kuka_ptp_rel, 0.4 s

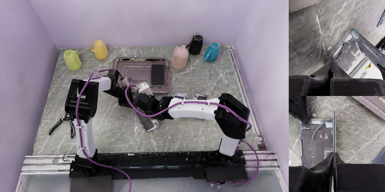R joints 62 102 68 -23 31 23, 260 16 84, 67 16 -72, 41 -90 18, 2. L joints -15 120 71 -33 44 -14, 307 91 18, -8 -71 -70, -6 -70 71, 0. Camera -187 61 965, 51 -2 -86, -7 -100 -2

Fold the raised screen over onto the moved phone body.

R: PTP_REL {A1 5.13, A2 9.18, A3 10.42, A4 -10.45, A5 9.93, A6 1.63}
R: GRIP(0.0)
